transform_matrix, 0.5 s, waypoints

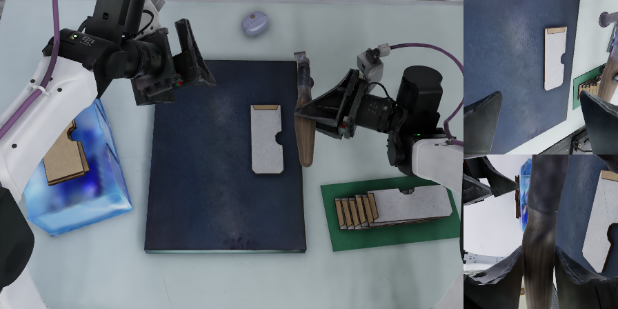R 392 -117 138, 39 90 -19, 7 -23 -97, 31. L 420 84 175, 42 -51 -75, 3 -82 57, 84. Camera -4 2 880, 39 1 -92, 2 -100 0
right matrix: 0.920 0.066 0.387 0.392 -0.363 -0.234 0.902 -0.117 0.150 -0.970 -0.191 0.138; gripper: 0.031
left matrix: 0.908 0.025 0.417 0.420 0.256 -0.823 -0.507 0.084 0.331 0.568 -0.754 0.175; gripper: 0.084

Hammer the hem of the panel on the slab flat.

right matrix: 0.852 0.015 0.523 0.411 -0.392 -0.643 0.658 -0.159 0.346 -0.766 -0.542 0.122; gripper: 0.018
left matrix: 0.908 0.023 0.418 0.420 0.255 -0.823 -0.508 0.084 0.332 0.568 -0.753 0.176
